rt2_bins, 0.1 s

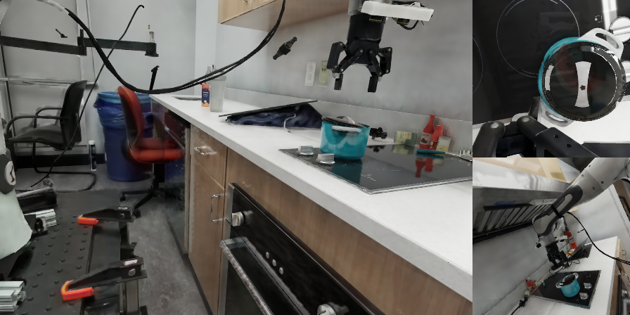R 731 44 160, 0 0 -100, -98 19 0, 88. Camera 204 -479 170, 39 88 -27, 92 -38 6

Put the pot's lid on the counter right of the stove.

0 128 129 122 133 134 130 80
